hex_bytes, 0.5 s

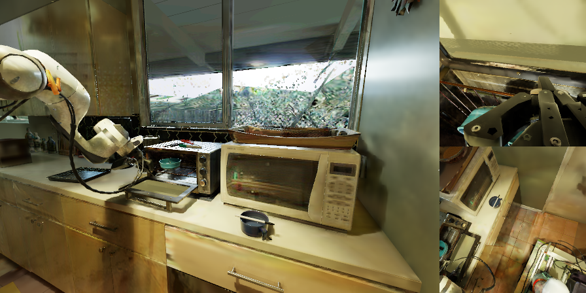R -352 301 906, 52 79 33, -80 31 52, 0. Camera 431, 0 17 99, 100 0 0

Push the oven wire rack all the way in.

6458739328036F385EFFF
